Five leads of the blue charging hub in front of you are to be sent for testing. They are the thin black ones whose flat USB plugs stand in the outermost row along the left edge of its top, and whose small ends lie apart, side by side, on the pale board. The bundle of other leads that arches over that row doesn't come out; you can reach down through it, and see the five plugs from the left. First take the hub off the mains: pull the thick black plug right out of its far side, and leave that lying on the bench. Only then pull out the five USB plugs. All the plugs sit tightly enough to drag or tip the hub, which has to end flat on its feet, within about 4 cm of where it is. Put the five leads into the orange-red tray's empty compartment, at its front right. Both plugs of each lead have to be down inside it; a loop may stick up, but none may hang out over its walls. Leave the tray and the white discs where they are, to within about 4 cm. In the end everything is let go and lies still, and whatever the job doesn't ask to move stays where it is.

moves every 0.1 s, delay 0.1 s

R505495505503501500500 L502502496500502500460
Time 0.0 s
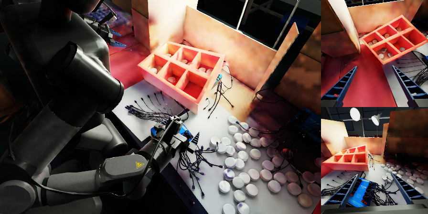C553 R526655346558528577580498440101e422618283 L449656486575559532538502407101e352636424

R510490510506502499500 L503503492501504500460
R520478523513503497500 L506508482501508500460
R530469532519505497500e522522502 L510511475502512500460
R535464539523506499500e531526501 L513515466502516500460
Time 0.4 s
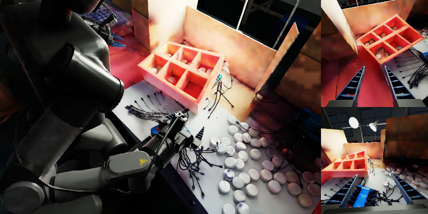C553 R533648351562517577577504437101e426623284 L451658481577558526529504404047e351635423

R535466543524505502500 L514518460503518501468
R535469549525505506500 L515519458503519501483
R534474553525504510500 L516519458503519500495
R524487561520501515500 L516519458503519500500
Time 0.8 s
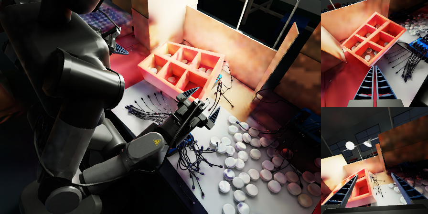C553 R550635370571493570567537436101e447632285 L459665463582557505499511401004e350635422

R517500565515499519500 L516518457503520501500
R502515569506495521500 L516517458503520501500
R491524568500492521500 L516517458503520500500
R481530560494491520500e566493524 L516517457503520500500
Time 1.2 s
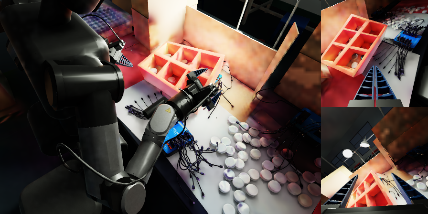C553 R554640395570507571552564443101e480631283 L465672445580558485471516406003e353636426

R476534553489491518500 L516517457503520500500
R470538542484489516500 L517518458504520500500
R466542532480488514500 L517518459504520501500
R467542516476490511500 L516517459503520501500
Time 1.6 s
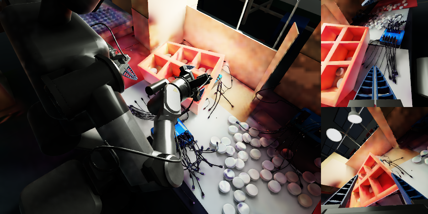C553 R542659412553541574542562434101e502627294 L472680428572560465445520419003e360640431

R469540505475490509500 L516516459503519500500
R474535491474491506500 L515515462503518500500
R480533480473492504500e517492522 L514513464503517500500
R485527473474493502500 L513512469503515500500
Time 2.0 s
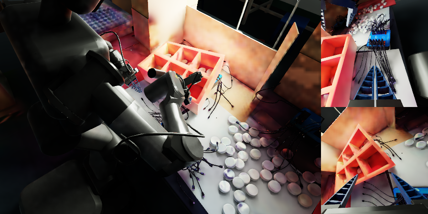C553 R530676407539573556546537419101e513622304 L478686412561562451426524437003e371644436

R489522470476494501500 L511511472503513500500
R494515470479495500500 L509509477503511500500
R498511470482497500500 L508508480502510500500
R500507475485498499500 L507507484501508500500
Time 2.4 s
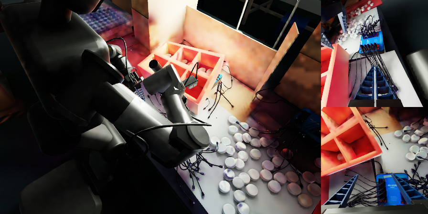C553 R527683396534587535551514415101e517620309 L481690403553564444417526450003e379646437

R501506480488498499500 L505505487501506500500
R500504488493498500500 L503503492501504500500
R500503492495499500500 L502502495501503500500
R501501496 L501502498
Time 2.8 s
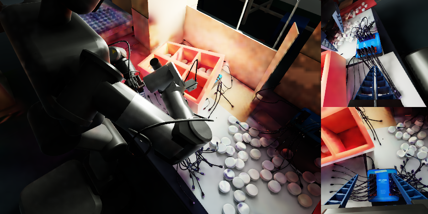C553 R527685388534591523553501415101e519618311 L483692398549564441414526457003e384647438

hold
hold
hold
hold
R500506501500500500460 L504503492
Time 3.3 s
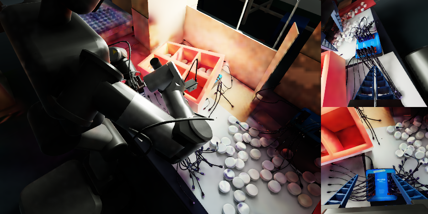C553 R527685388534591521553500415101e519619312 L483692398548564441413526458003e386648437

R501511503500500500460 L508506484
R503523506500500501460 L516512467
R504534508499501502469 L523517455
R504539507498501502482 L523516453499501500500
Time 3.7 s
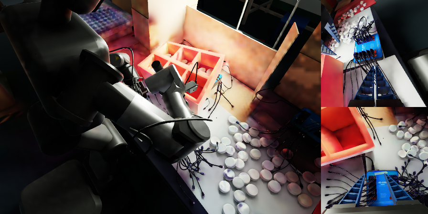C553 R528691390534592521553500415051e518621313 L488696389548565441413527458003e390649433

R504538509499501502493 L521515459e526503490
R504534507 L517517469e522500499
R504530505 L513518475500502500500
R502526503 L509521483
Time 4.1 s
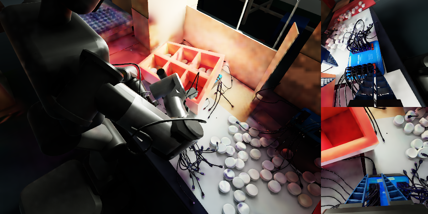C553 R531707394533592520552500415039e514626318 L497704373548564440413526459003e400651427

R502523502 L508522489
R501522501 L504518494e511497509
R501522501 L503511496e510496514
R500520500e490511505 L499510501
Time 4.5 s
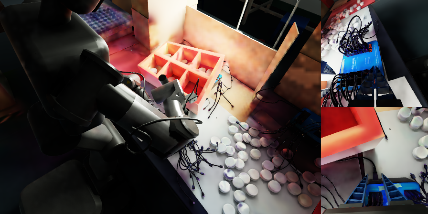C553 R532716395533592520552500415039e512630320 L500711369548564440413526459003e404651427

R500518500e490510504 L497509501
R500513500 L495508502501500501500
R500507500 L492511502501501503500e503496512
R500503500 L490512503502501503500e504496515
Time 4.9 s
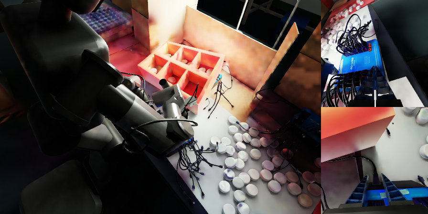C553 R532721395532592520552500415039e509632322 L500712369548563439413526459003e405650429

L489514505503501503500
L489514505502501503500
L490513505502501504500
L490513505502501504505
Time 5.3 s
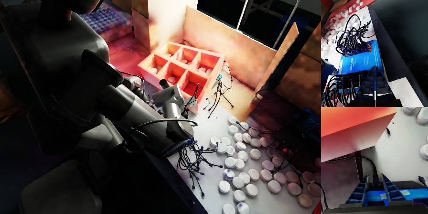C553 R532721396532592520552500415039e509632322 L500712368548563439413526459002e407649432

L490513505503501503505
L490513505502500503500
L490513505502500503500
L489513505502500503500
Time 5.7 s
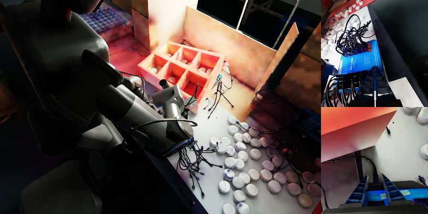C553 R532722395532592520552500415039e509633322 L500712368548563439413526459002e407649432

L489513505502501503500
L489513505502501504500
L490513505502500504500
R501500499499500501461 L490513505502500503500
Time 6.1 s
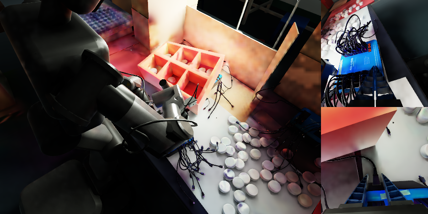C553 R532722395532593520552500415039e509633322 L500712368547563439413526459003e407649432

R501500498499500501461 L490513505503501503500
R502499499500501500475 L490513505502501503500
R501499500500500500483 L490513505502501503500
R503498502501500500483 L490513505502500504500
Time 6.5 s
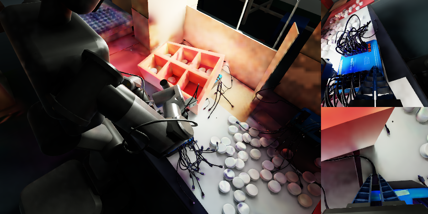C553 R532722395532593519552499415018e509632322 L500712368548563439413526459003e407649432

R505496503501500499483 L490513505502500504500
R507495505 L490513505503501503500
R510493506502500498490 L490513505503501503500
R512492508502500497490 L490513505502501503500
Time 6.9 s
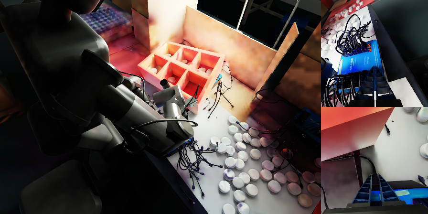C553 R532722395531593519552500415018e509632322 L500712368548563439413526459003e407649432

R514491509502500497490 L490513505502501503500
R515490509502500497490 L490513505502500503500
R516490510502500497490 L490513505502500503500
R518489511502500497490 L490513505502500503500
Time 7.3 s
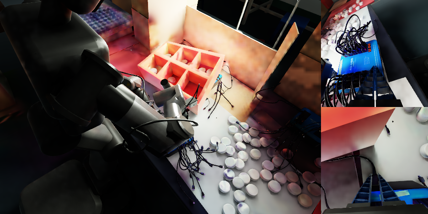C553 R532722395531593518552500414018e510632322 L500712368548563439413526459003e407649432

R519488512503500497490 L490513505502500503500
R514492506502493498490 L490513506502500503500
R508498500501486499490 L489513505502501504500
R510501496500481499490 L489513505502501504500
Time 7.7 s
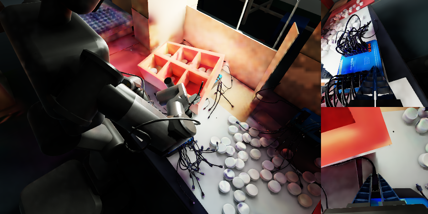C553 R538720397532592524560500420018e512629321 L500712368548563439413526459003e407649432

R511503494500478500490 L490513505502501504500
R512505491500480499490 L490513505502500503500
R511505490500482499490 L490513505503500503500
R505504493499487500490 L490513505503500503500
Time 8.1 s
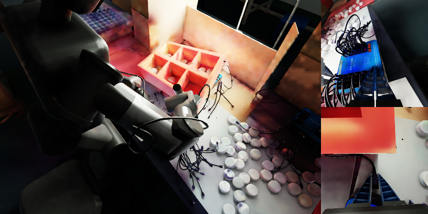C553 R540722396522591534582501443018e515625317 L500712368548563439413526459003e407649432

R506502495499492499490 L490513505502501503500
R503501499500496500490 L490513505502501503500
R503500498 L490513505502500504500
R502499499 L490513505502500504500
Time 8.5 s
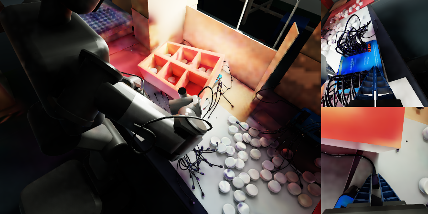C553 R541723394520592535586500449018e517623316 L500712368548563439413526459003e407649432

R502499499 L490513505502501503500
R502499499 L490513506502501503500
L490513506502500504500
L490513506502500504500
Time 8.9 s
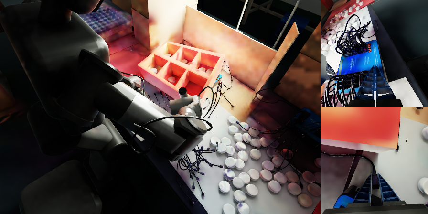C553 R542722394520592534586500449018e517623316 L500712368548563439413526459003e407649432

L490513506503501503500
L490513505503501503500
R500499500500500500514 L492509504502501502508
R500499500500500500511 L495506502502500501508
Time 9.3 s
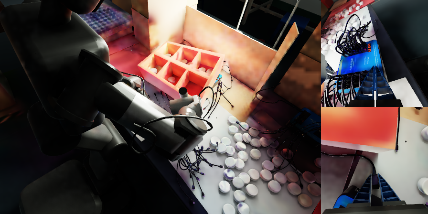C553 R542722394520592534586500449019e517622316 L500712368548563439413526459005e407649432

R499491499501502500509 L496495503501499501505
R498483497503504499500 L496484504500498502500e496497512
R494465492506508499500 L493473518497493503500e486496519
R488451486508512499500 L488468530497490504500
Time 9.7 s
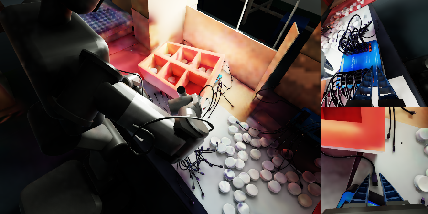C553 R541715393524590537582502443028e516620309 L498706371548564441414523455010e405648435

R473457476512516499500 L494473539498489508500
R458471467515519500500 L505474540499492510500
R448488460514519503500 L520480537502497510500
R448494461514518503500 L529487533504501510500
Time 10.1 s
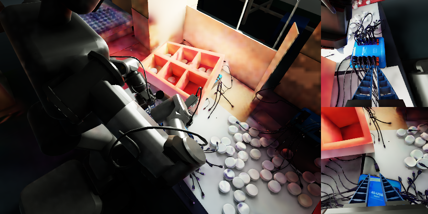C553 R528700383536580547565514425028e506619290 L498697387544571445417510445010e407645442

R455505467512514502500e439513458 L533494524505502510500
R460513474509511502500e439514469 L534498517506502509500
R472519482507509502500 L529502506506501508500
R480523489505506501500 L526504500506500506500e541479496
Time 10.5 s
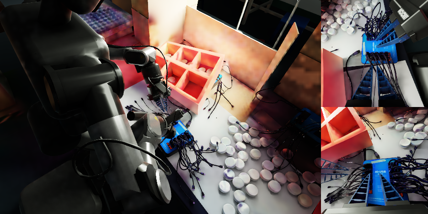C553 R515702374543573552553526419028e488623278 L509696394534580450415503448010e423638445

R491518493503504500500 L519506497505501505500e533480497
R494512495502503500500 L515505498505501504500
R499505498 L509504498503500502500
R499503498 L506502498502500501500
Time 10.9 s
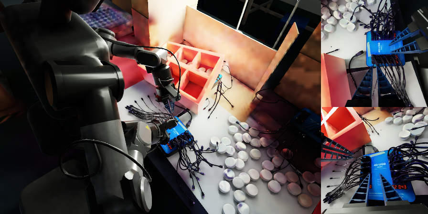C553 R510708372546571554550530418028e478626276 L516698393528585455414500448010e436632442

L503502500e506493503
L501500500e504494505
L500500503
hold
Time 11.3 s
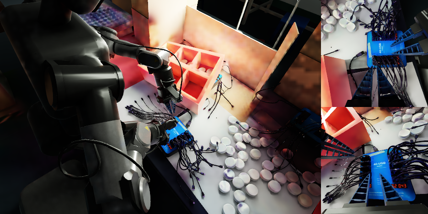C553 R510708371546571554549530418028e477626276 L517699393527586456414501448010e438630442

hold
hold
hold
R499505500500500500479 L500504500
R499510499501499500479 L500507500
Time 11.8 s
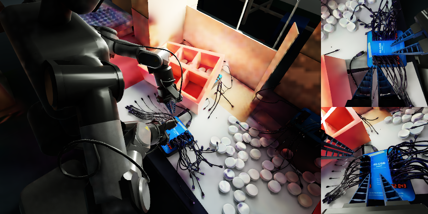C553 R510709371546570554549530418019e477626276 L518699393527586456415501448010e438630442

R498510497500499500489 L500513499
R498507494 L500516499
R498505495499501501500 L499515499e503497500
R498505495 L499512499e504495502
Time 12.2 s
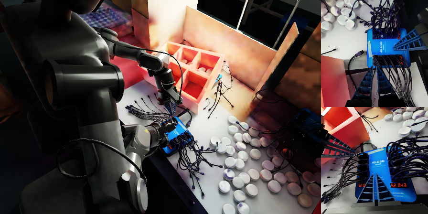C553 R510712370546571554549530418005e476627276 L518705392527585455415500448010e439630441

R498504496 L500508502
R498504496499500500500 L500505501
R498505495 L501502499
R498506495498501501500
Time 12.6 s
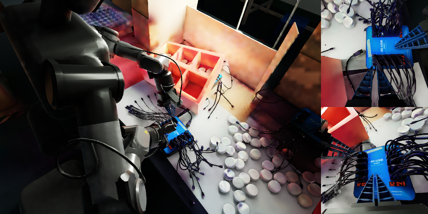C553 R510712369546571554549530418005e475627276 L518707393527586456415500448010e439629441

R497506495
R497506495 Le502496504
R497506495 Le502496504
R497506495 L499500502
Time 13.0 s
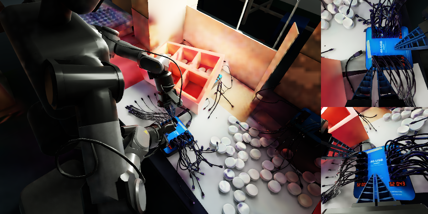C553 R510712369547571553549529418004e475627276 L518707392527586456415500448010e440629441

R497506495
R497506495
R497506495
R497506495
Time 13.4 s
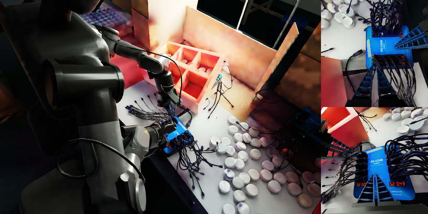C553 R510712369547571553549529418004e475627276 L518707392527586456415500448010e440628441

R497506495
R497506495
R497506495
R497506495 L500500499500500500490
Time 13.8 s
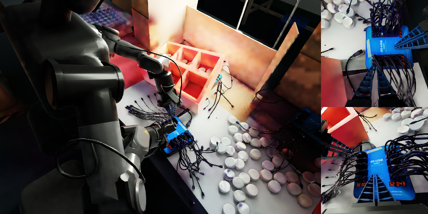C553 R510712369547571553549529418004e475627276 L518707392527586456415500448010e440628442

R497506495 L500500498500499500490
R497506495
R497506495
R497506495 L501498499
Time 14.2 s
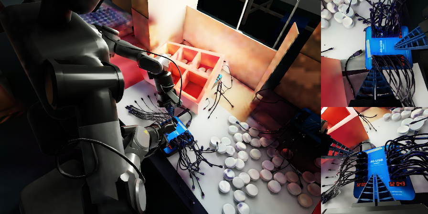C553 R510712369547571553549529418004e475627276 L517707392527586456415500447001e440628442

R497506495 L501495498e504492506
R497506495 L501492498e505490507
R497506495 L503488498
R497506495 L503482497
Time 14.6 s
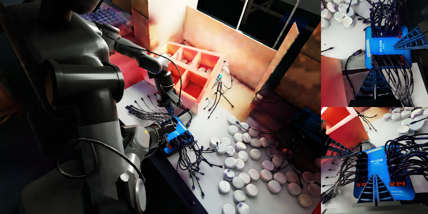C553 R510712369547571553549529418004e475627276 L517706392527586457415500447001e441626444

R497506495 L501480499
R497506495 L500481502
R497506495 L499482504
R497506495 L499487503
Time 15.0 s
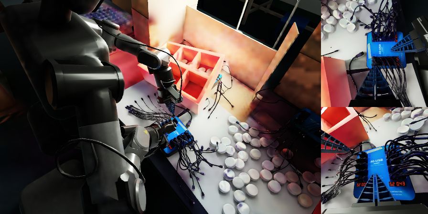C553 R510712369547571553549529418004e475627276 L517698392527586456415500447001e441624447

R497506495 L499492502
R497506495 L499496500e502494504
R497506495 Le503494503
R497506495
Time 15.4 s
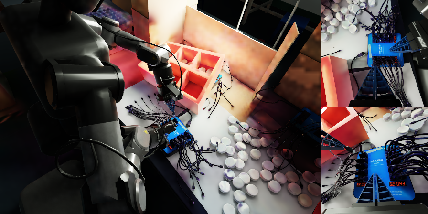C553 R510712369547571553549529418004e475627276 L517695392528586456415500447001e441622449

R497506495
R497506495
R497506495
R497506495
R497506495
R497506495 L502492502499498500499
R497506495 L504483504499496499499
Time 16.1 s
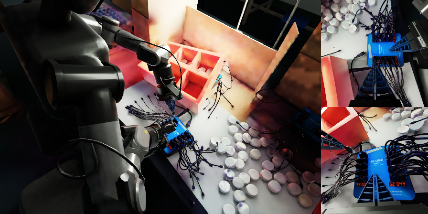C553 R510712369547571553549529418004e475627276 L517694392528586456416500446001e441620450

R497506495 L509463509499491498499
R497506495 L511448513499488497499
R497506495 L515438516499487495499
R497506495 L516436517499486495499
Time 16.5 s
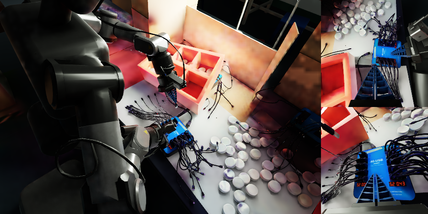C553 R510712369547571553549529418004e475627276 L520678396536584459424500435001e440616455

R497506495 L518436519498484495499
R497506495 L520437521498482495499e501482510
R497506495 L522438524498480494499e503481507
R497506495 L523438524498479494499
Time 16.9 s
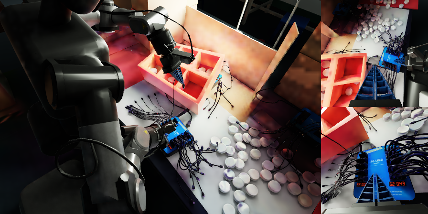C553 R510712369547571553549529418004e475627276 L529650406552580469447502415001e441605461

R497506495 L525442529498478494499
R497506495 L527445530498476493499
R497506495 L529458535498479494499
R497506495 L531469537498484495499e507476499
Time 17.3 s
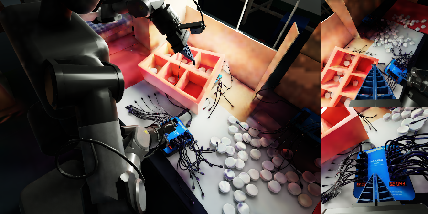C553 R510712369547571553549529418004e475627276 L538630417564575485475502403001e443598462

R497506495 L534491541498484497499e506486498
R497506495 L535507543499484497499
R497506495 L526529533499490498499
R497506495 L519541523499496499499
